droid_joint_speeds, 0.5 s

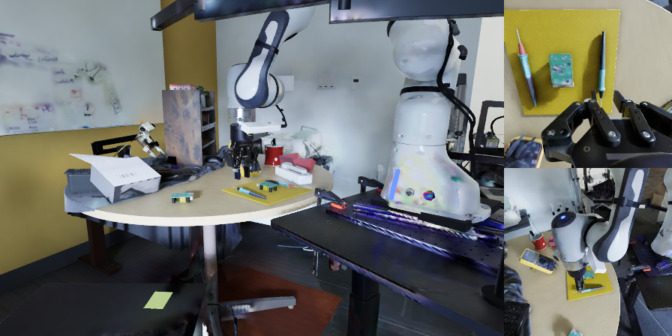R joints 13 23 5 -135 -5 158 18, 478 166 62, 0 0 -100, -7 100 0, 36. Camera -335 761 304, 77 -60 -21, -62 -79 -1

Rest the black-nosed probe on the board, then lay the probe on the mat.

[0.01, 0.06, -0.01, 0.01, -0.03, 0.05, 0.02, 0.59]
